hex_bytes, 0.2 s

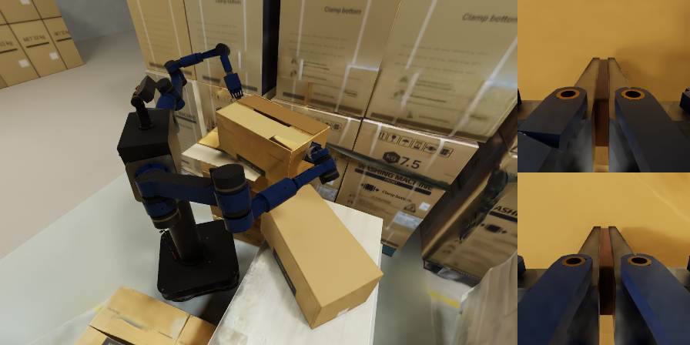R 226 655 890, 7 58 81, -37 77 -52, 0. L -111 652 1385, 33 87 -37, 70 3 71, 0. Camera 1150, 0 66 75, 100 0 0

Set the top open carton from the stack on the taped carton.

82F84978B7EA81180DFFF78F8018407FD802809FFF
